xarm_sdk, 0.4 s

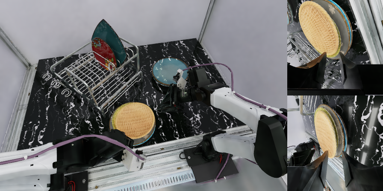R 210 -149 111, 34 73 -60, -4 -62 -78, 28. L 108 44 112, 35 -56 -75, -68 40 -62, 29. Camera -120 2 716, 56 -11 -82, -20 -98 0
right.set_servo_cartesian([210.0, -148.8, 110.7, -127.4, -10.8, -17.1])
right.set_gripper_position(273)
left.set_servo_cartesian([107.6, 44.4, 112.4, -140.7, -13.9, -131.8])
left.set_gripper_position(284)

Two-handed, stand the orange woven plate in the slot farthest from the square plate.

right.set_servo_cartesian([209.9, -144.9, 109.3, -126.6, -11.2, -17.2])
right.set_gripper_position(274)
left.set_servo_cartesian([107.9, 41.2, 107.9, -140.4, -15.1, -132.8])
left.set_gripper_position(277)
